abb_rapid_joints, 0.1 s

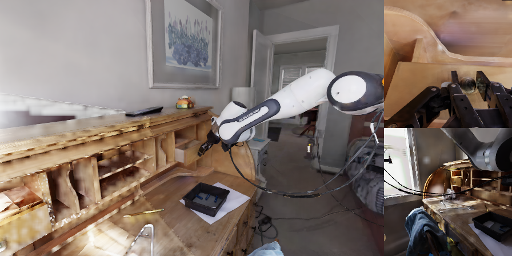R joints -12 44 15 -83 -5 163 -16, 867 17 192, 60 10 -79, -27 96 -8, 29. Camera 165 670 537, 75 -63 -21, -64 -77 -1
MoveAbsJ [-11.6,43.9,15.0,-82.6,-5.4,162.9,-15.6], vmax, fine, tool0;
g_MoveTo 29.1;

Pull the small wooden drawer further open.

MoveAbsJ [-11.5,43.7,14.9,-82.7,-5.6,163.2,-15.6], vmax, fine, tool0;
g_MoveTo 0.3;
